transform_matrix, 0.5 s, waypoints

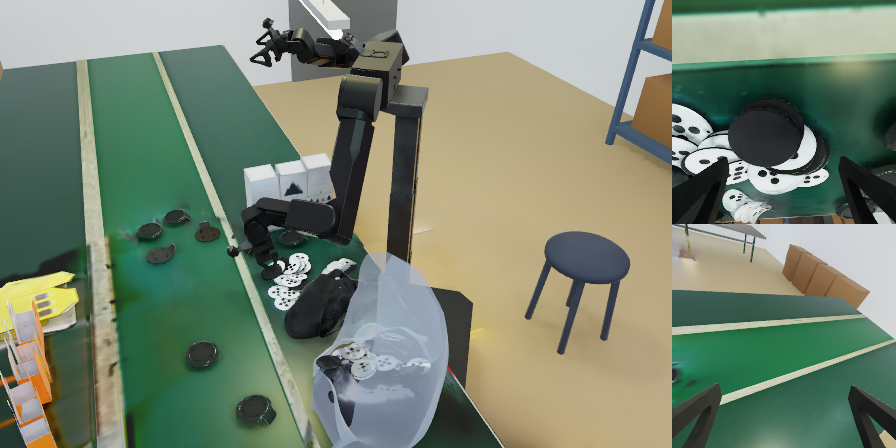R 581 -202 530, 96 0 -29, 9 -95 30, 99. L 368 353 53, -20 -16 -97, 54 -84 3, 86. Base. Camera -201 1735 1205, 20 -80 -56, -97 -25 0
right matrix: 0.275 0.095 0.957 0.581 0.316 -0.949 0.003 -0.202 0.908 0.302 -0.291 0.530; gripper: 0.099
left matrix: 0.815 0.543 -0.203 0.368 0.519 -0.839 -0.165 0.353 -0.260 0.029 -0.965 0.053; gripper: 0.086
base: 0.000 0.000 0.000

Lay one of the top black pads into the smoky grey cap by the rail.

right matrix: 0.274 0.095 0.957 0.581 0.316 -0.949 0.003 -0.202 0.908 0.301 -0.290 0.530
left matrix: 0.810 0.550 -0.201 0.367 0.527 -0.835 -0.161 0.355 -0.257 0.025 -0.966 0.045
